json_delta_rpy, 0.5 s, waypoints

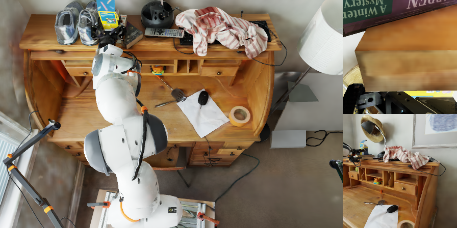R 766 269 530, 97 7 25, -7 100 0, 89. Camera -31 -91 1218, 45 5 -89, 11 -99 0

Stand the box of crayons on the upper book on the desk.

{"arm": {"position": {"x": -44.7, "y": -4.8, "z": -10.0}, "rotation": {"roll": -0.1, "pitch": 0.3, "yaw": -0.2}}}
